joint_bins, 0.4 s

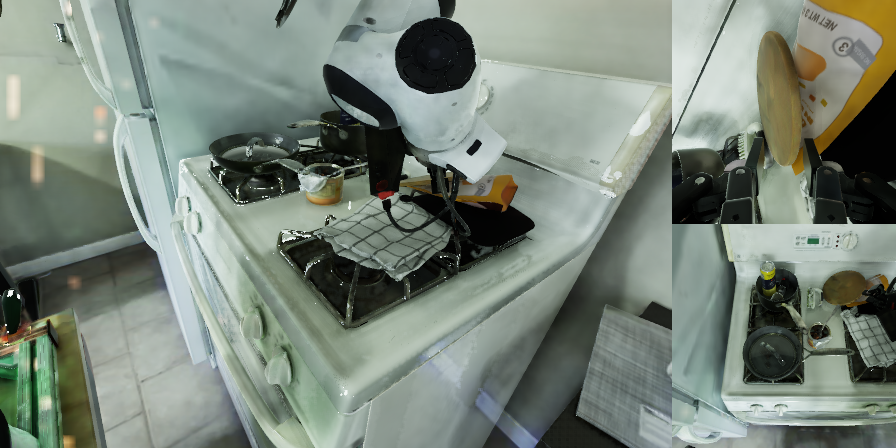R joints 3 17 -10 -112 87 151 -37, 736 -30 114, 71 38 -60, -33 -57 -75, 34. Camera 231 -365 341, 53 66 -53, 79 -61 4

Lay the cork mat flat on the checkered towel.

126 128 130 128 128 129 128 98
